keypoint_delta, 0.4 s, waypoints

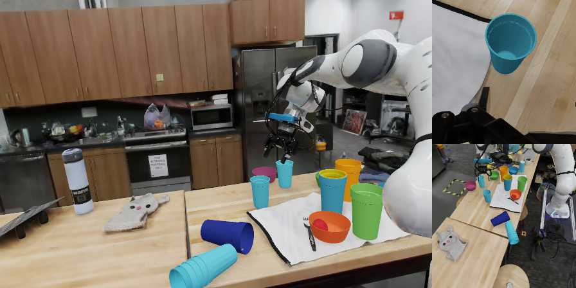R 203 329 963, -52 80 -31, -58 -5 82, 88. Camera 493, -2 24 97, 100 9 0

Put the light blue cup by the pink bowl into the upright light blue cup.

R505477548600540552572547542
